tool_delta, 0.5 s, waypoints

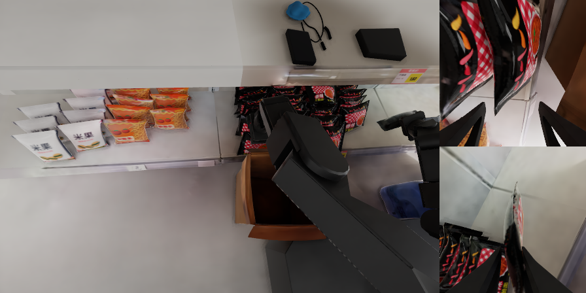R 836 660 406, 33 67 67, 53 46 -72, 23. L 194 693 327, -11 99 6, 13 7 -99, 63. Camera 820, 9 93 37, 100 -10 0

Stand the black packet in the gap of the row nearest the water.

R416467468485440537496 L500500500500500500501
